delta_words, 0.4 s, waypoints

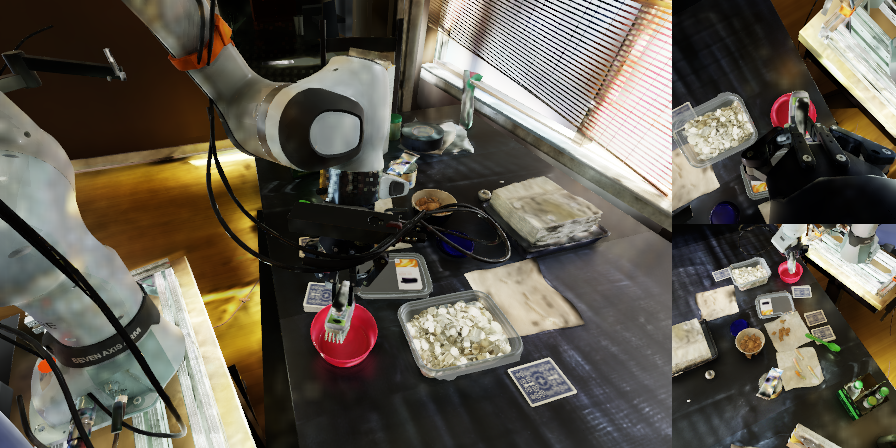R 1 437 333, -7 94 -33, -97 1 23, 22. Camera 572, -2 65 76, 100 2 0

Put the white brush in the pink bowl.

R left 3 down 1 near 1 tipaway 0 close 22
